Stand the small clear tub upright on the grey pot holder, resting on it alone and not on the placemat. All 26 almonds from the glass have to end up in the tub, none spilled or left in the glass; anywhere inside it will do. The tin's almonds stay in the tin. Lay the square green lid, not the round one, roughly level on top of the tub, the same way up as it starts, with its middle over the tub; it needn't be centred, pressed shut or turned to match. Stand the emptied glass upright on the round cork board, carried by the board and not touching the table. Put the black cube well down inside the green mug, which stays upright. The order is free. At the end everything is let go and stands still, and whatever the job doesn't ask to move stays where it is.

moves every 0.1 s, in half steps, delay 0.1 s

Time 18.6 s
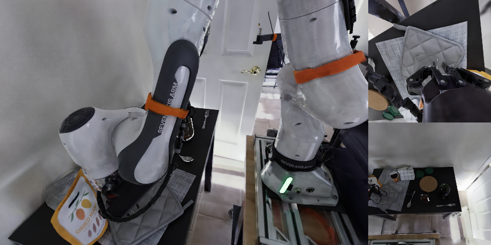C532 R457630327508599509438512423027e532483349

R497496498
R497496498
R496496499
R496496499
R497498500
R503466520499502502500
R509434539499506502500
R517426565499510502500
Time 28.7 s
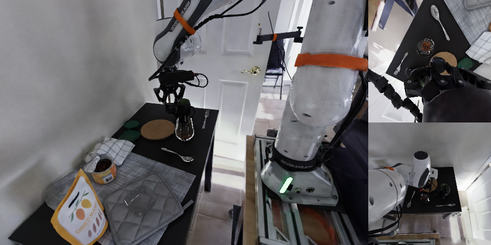C532 R482598433499600502405500467041e562469370

R525474558495508496490
R524480562494510498490
R522484565494510498490
R525484575494510498490
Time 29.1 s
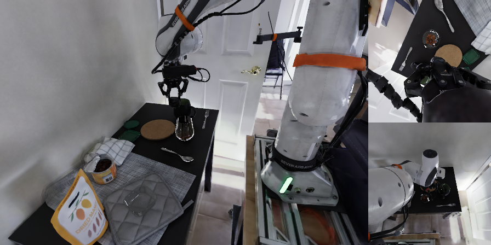C532 R485596444499600502404500473041e561470373

R521484560494508498490
R520488564494508498490
R521490567494510498490
R521492570494510498490
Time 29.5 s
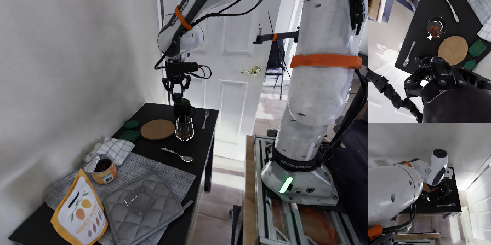C532 R488596456500600502403500478041e558472377

R518492560494508498490
R515500548492508497490
R511506535492506497490
R507508527493506500490
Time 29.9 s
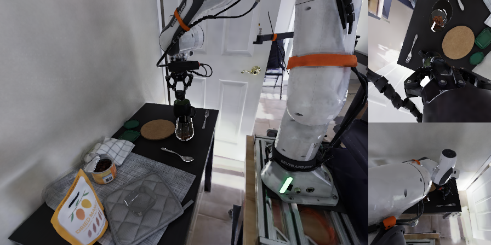C532 R491597466500600502402501483041e555474381

R506508522493504500490
R507502517494504501490
R507498515
R503494512496502499490
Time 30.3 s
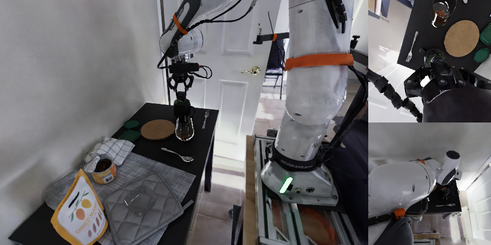C532 R492601470501600501401501485041e552477384

R503494512496502502490
R502494511496504502490
R503494510
R504490505
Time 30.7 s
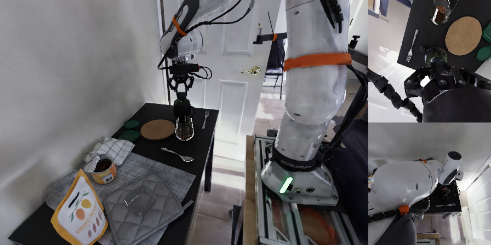C532 R493603473501600501401501487041e551478386

R502488501
R501486498
R500484497
R500482497
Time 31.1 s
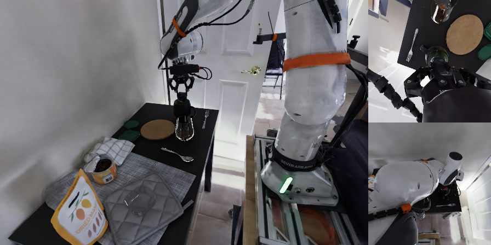C532 R493603474501600501401501488041e550478387

R501482496
R501484496
R503486492
R504488491
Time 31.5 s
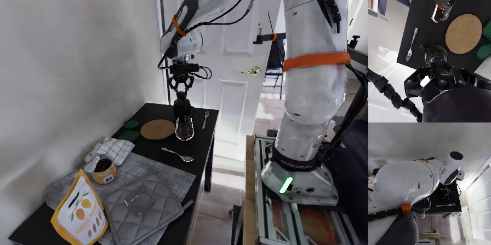C532 R492602474500600501401500488041e550478387

R504490491
R503492492
R502496494
R504498495
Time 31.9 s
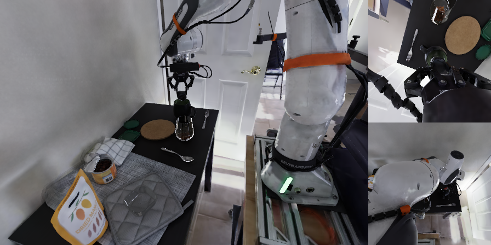C532 R493601474500600500401500487041e551478386

R502502497
R502504497
R502504497
R502504497
hold
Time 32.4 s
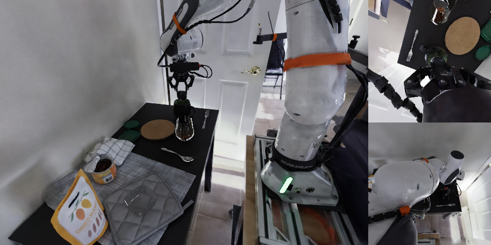C532 R493601473500600499401500488041e551478386

hold
hold
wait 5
R498530503
R496552502
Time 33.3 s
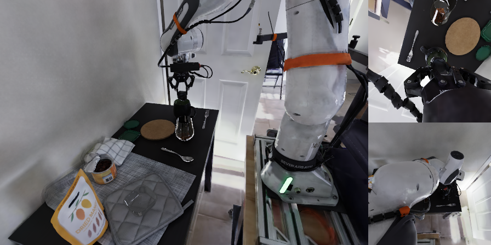C532 R493601473500600499401500488041e551478386

R496570502
R494562505
R491562506
R489554509
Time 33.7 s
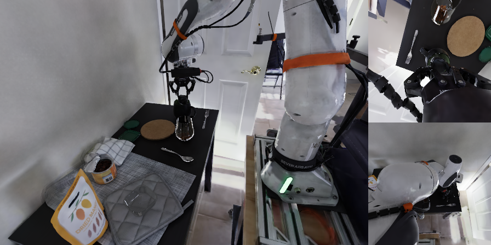C532 R494608472500600499401500488041e549479387

R489550509
R490544510
R493540510
R493536510
